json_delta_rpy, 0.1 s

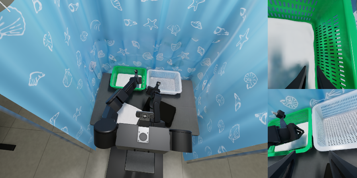R 493 -68 208, 82 19 -53, -2 -93 -37, 61. L 646 46 76, 52 -27 -81, -4 -95 30, 18. Camera -161 42 1257, 51 3 -86, 9 -100 2

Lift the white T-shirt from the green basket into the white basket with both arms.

{"right": {"position": {"x": 3.9, "y": 8.8, "z": 1.3}, "rotation": {"roll": 1.0, "pitch": 1.0, "yaw": 0.3}, "grip": 0.57}, "left": {"position": {"x": 1.0, "y": -1.6, "z": -4.2}, "rotation": {"roll": 0.0, "pitch": -0.2, "yaw": -0.2}}}
